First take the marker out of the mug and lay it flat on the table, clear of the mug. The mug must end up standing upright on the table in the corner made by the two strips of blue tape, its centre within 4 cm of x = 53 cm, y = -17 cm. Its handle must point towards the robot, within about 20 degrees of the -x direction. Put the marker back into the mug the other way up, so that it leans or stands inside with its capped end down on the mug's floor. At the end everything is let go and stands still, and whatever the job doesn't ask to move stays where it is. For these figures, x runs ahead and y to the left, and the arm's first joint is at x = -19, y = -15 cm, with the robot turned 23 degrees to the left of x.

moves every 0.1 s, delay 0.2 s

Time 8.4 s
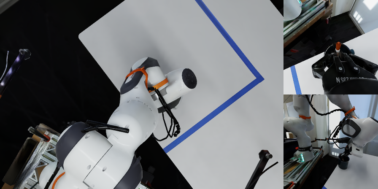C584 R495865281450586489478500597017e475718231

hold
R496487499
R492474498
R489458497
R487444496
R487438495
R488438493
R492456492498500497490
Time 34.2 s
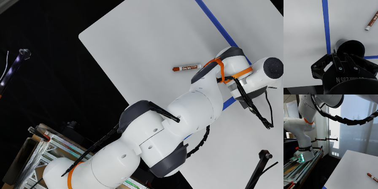C584 R603867298500600501446500584027e508751245

R499501498
R499501498
R499501498
R499501498
R499501498
R499501498
R499501498
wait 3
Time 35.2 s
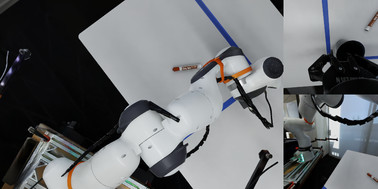C584 R603867298500600500445500584042e508751245

hold
R501482499
R500464499
R484454506497505505491
R465448513495510510491
R454461519494513511494
R451477521494513511500
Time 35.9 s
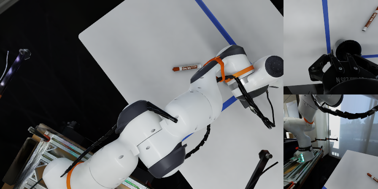C584 R601861299498600499447500585036e506749245

R452492520494513510500
R467499512496510508500
R468503512497510508500
R465505513498511510500
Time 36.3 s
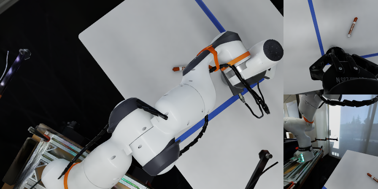C584 R587854305488599494457501590033e502745246

R458508516498512511500
R467507515499510509500
R465510517499510509500
R463512518499511510500
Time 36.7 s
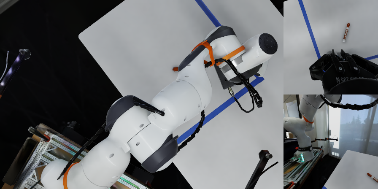C584 R578855308480598491466502594033e501745248

R461513518499511511500
R466511516499510510500
R472512514500509509500
R477512512501508508500
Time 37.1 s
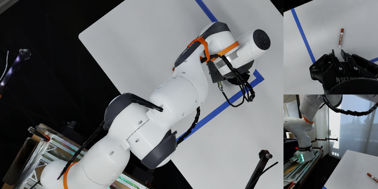C584 R568859311472596491474502597033e500747250

R481512510501507508500
R484510509501507507500
R486508509501506506500
R488506509501505506500
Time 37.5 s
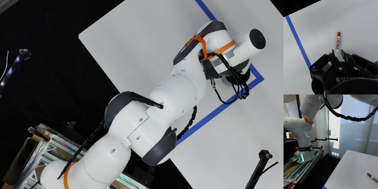C584 R562863314467594491480502598033e500749251

R488505509501505505500
R489504509501505505500
R489504510501505505500
R490503509502504505500
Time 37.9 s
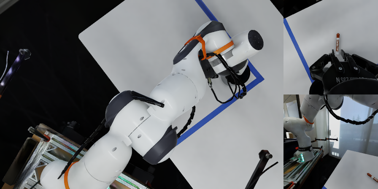C584 R560866314464593492483502599033e500750252

R492501508502503504500
R494499507502503504500
R495498507502503504500
R496497507502502503500
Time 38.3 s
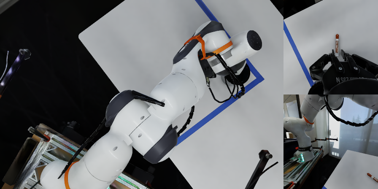C584 R558868315462592492485502599033e501751253

R496497507502502503500
R497497506501502503500
R499498504501502502500
R501498503
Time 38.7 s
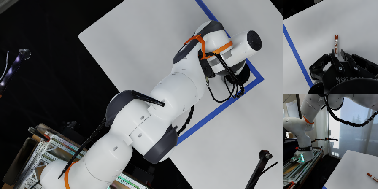C584 R557868316461592493486501599033e501751253

R502499502
R502500501
hold
hold
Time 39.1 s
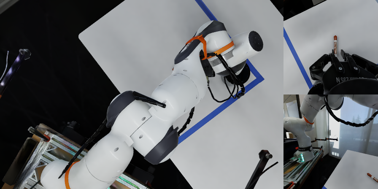C584 R557867316460591495487500599033e501751252

hold
hold
hold
hold
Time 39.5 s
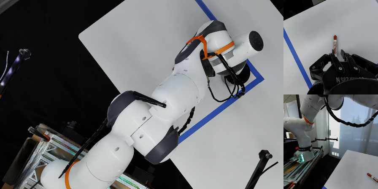C584 R557867317459591495487500599033e502752252

hold
R496511499
R493520499
R492525500
R491527500
R492525500
R493521500
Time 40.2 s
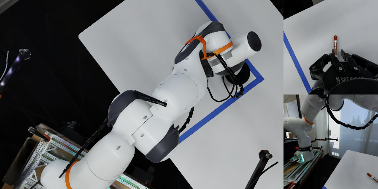C584 R555871316458591494487501599033e502753253

R493516499
R494513499
R494511499
R494511499
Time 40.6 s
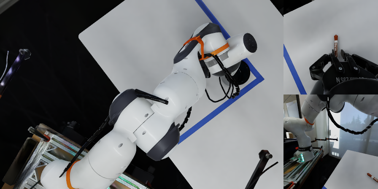C584 R554877317458591494487501599033e503756254

R494512499
R495511498
R496508498
R497506498
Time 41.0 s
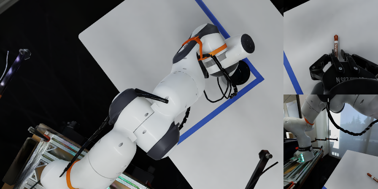C584 R553879317458591494487501599033e503756254

R497503499
R498503499
R497501498
R497499497
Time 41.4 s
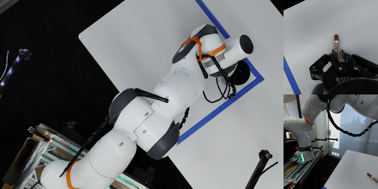C584 R552881317459591494488501599033e502757255

R498497497
R499495497
R500496498
R501497498
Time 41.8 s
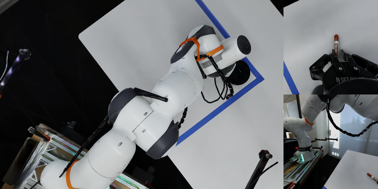C584 R552882317460591495488500599033e502756255

hold
hold
hold
hold
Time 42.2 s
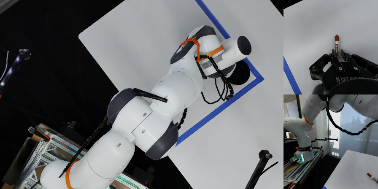C584 R552881316460591495487500599033e501755254

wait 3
R501501501500501500467
R501501501500501500467
R500501501500500500470
R500501501500500500480
